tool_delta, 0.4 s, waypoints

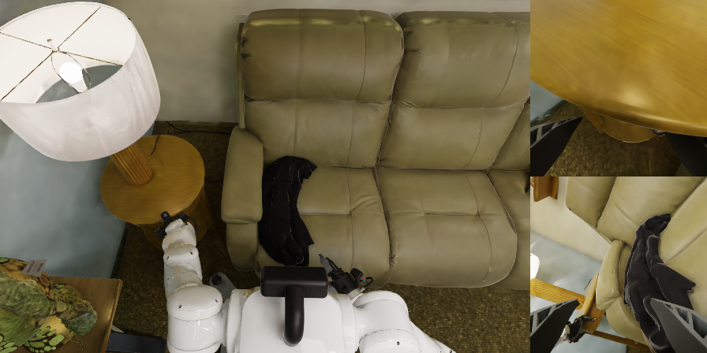R 221 1267 363, -48 14 86, 46 88 11, 85. L -444 1391 572, -44 74 51, 76 0 65, 85. Camera 1336, -1 86 51, 100 1 0

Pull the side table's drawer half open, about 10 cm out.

L491501499500499500501
